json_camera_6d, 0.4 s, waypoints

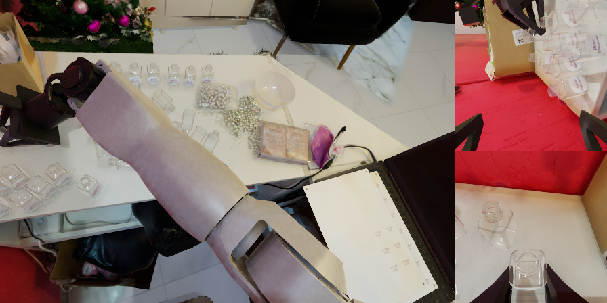R -416 -29 484, -89 40 22, -33 -90 30, 28. L -412 110 329, -32 -69 64, -13 71 70, 89. Camera 551, 25 -40 -88
{"right": {"position": [-0.416, -0.029, 0.484], "rotation": [-0.318, -0.190, -0.929, -0.329, -0.897, 0.296], "gripper": 0.028}, "left": {"position": [-0.412, 0.110, 0.329], "rotation": [0.939, -0.141, 0.314, -0.127, 0.705, 0.697], "gripper": 0.089}}

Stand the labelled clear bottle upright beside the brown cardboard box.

{"right": {"position": [-0.417, -0.029, 0.484], "rotation": [-0.318, -0.191, -0.929, -0.329, -0.897, 0.297], "gripper": 0.042}, "left": {"position": [-0.412, 0.110, 0.329], "rotation": [0.939, -0.141, 0.314, -0.127, 0.705, 0.697], "gripper": 0.089}}
